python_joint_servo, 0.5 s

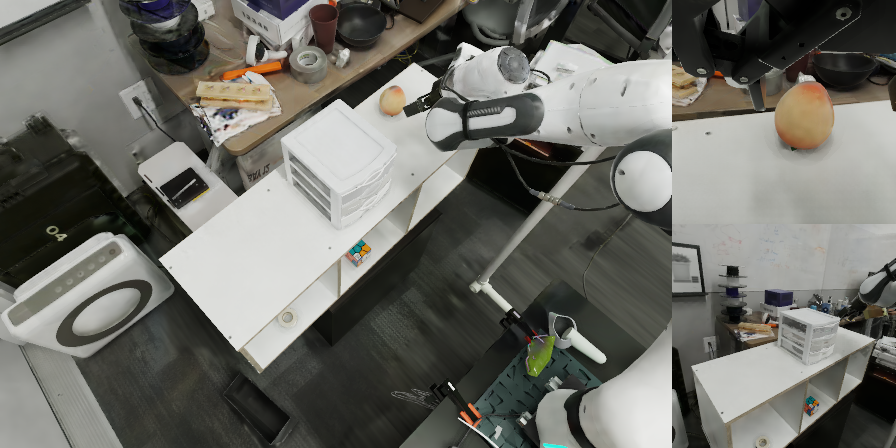R joints -34 36 14 -107 5 176 -22, 727 -266 111, 56 -8 -82, -14 -99 1, 88. Camera 274 392 959, 35 -29 -89, -64 -77 0
arm.servo_j([-0.591, 0.621, 0.250, -1.863, 0.086, 3.068, -0.386])
arm.gripper.move(0.088)

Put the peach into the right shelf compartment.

arm.servo_j([-0.607, 0.705, 0.283, -1.715, 0.079, 2.990, -0.436])
